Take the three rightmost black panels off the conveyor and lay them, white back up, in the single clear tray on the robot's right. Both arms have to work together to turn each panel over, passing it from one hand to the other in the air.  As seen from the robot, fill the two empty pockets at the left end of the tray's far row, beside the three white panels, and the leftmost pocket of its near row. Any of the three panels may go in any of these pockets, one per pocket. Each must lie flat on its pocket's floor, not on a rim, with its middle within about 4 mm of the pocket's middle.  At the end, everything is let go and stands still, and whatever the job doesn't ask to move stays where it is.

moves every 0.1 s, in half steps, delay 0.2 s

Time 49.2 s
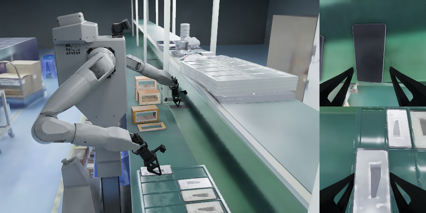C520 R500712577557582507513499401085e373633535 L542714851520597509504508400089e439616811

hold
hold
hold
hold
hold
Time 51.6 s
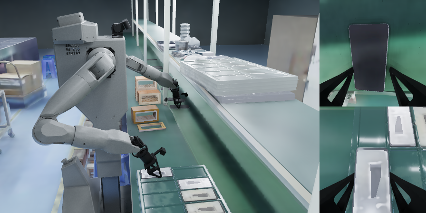C520 R500715577557582508514499401085e371637540 L544720851521597509503509400089e444617808

L496512498
Re494508512 L495514496e504494502
Re494510512 L495516496e506494501
L500500500
L500500500500500500500
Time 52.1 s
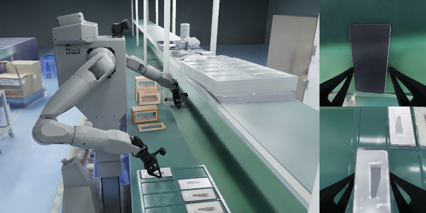C520 R500715577557582507514499401085e371637540 L545721852521597508504508400089e445617808

hold
hold
L498502507
L498502514
L498500514
L496502518
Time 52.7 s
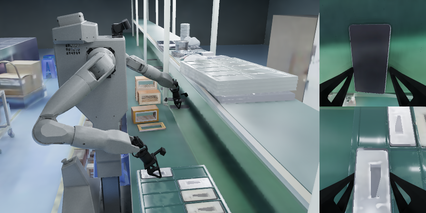C520 R500715577557582507514499401085e371638541 L545721852522597507504506400089e446617808

L495502519
L496502518
L495506516497500500500
L496508511491500502500
Re494506512 L495510509491498502500
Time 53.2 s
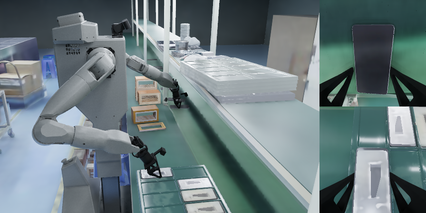C520 R500715577557582507514499401085e370638542 L545721854522597503503503400089e448617807

Re494508512 L496510508494498502500
L496508501496500501488
L496510498500500500488
L495510496501500502493
L495510496501502502493
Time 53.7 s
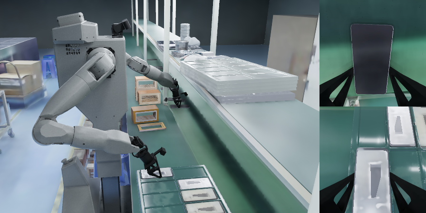C520 R500715577557582507514499401085e370639543 L545721855522597499505498400085e450618806

L495510496501502502493
L495510496
L495510496
L495510496
L495510496
L495510496
R500500500500500500514 L495498496
R500500500500500500506 L495486496
R500500500500500500505 L492474471496500501490
R500498500 L492464448493498500490
R500496500 L491456439490498497504
L486470473
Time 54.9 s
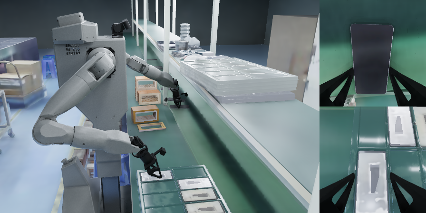C520 R500715577557582507514499401089e370639543 L545719847522598498503497400085e446616808

R500484500 L482476473496498501500
R498470501 L484472459494498502490
R498458501 L489462433489500499490
R497476502e489498509 L495472464494500499504
R503482523508500501500e498514514 L491472469494498499500
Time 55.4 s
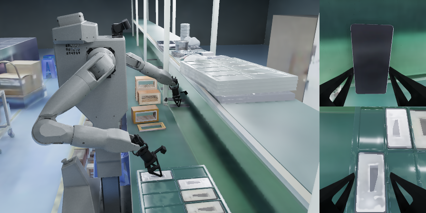C520 R501710576557582507514499401089e370639543 L544711835522597492503491400085e438611813

R511478547517500502500 L488468459494496499500
R517472558521500504500 L487462437490498500490e473468518
R515478539513500500500 L492474463e487472513
R515480536513500500500 L500466467494500499504
R513478546517500502500e522510493 L506452455491498495500
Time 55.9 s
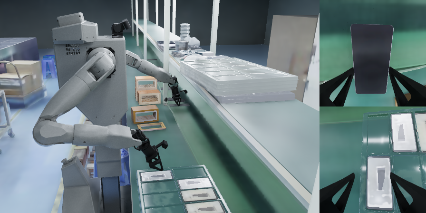C520 R504705584556582516514509401089e371642545 L540708822521597487504485401085e432607816

R518472559521500504500e530512490 L501452436486498495500
R515476536510498500500 L493474462493500498490
R519476531510498500500 L492478463493500500490
R515476542517498502500e527506486 L489476450487498500504
R520470555521500501500e537506479 L490468435483498498500
